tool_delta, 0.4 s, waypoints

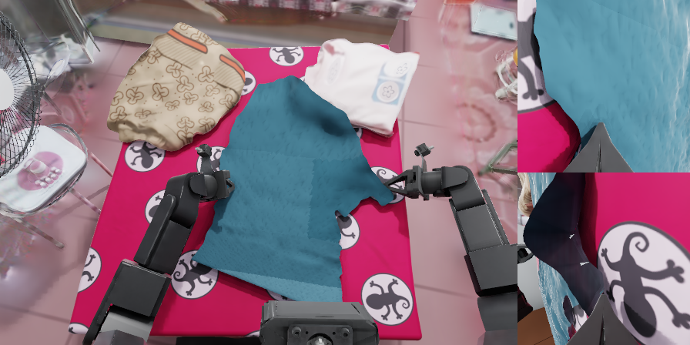R 338 819 381, -78 59 20, 61 79 5, 0. L -81 817 380, 54 76 36, 83 -55 -9, 0. Camera 849, -1 89 46, 100 1 0

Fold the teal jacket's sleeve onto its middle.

R494511506499499503500 L479482512503496496500
